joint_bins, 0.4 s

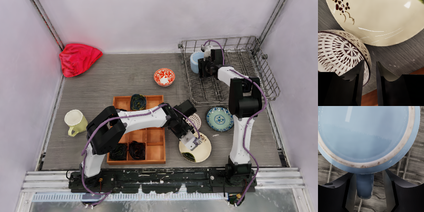R joints 3 129 92 -7 -8 -8, 569 -244 43, 71 19 -68, 27 -96 0, 39. L joints -62 116 83 -37 12 81, 217 -97 48, -2 -39 -92, -58 75 -31, 16. Camera -170 -5 965, 49 1 -87, -1 -100 -2

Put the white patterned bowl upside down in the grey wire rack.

127 102 123 107 127 128 120 128 127 129 126 128 128 0
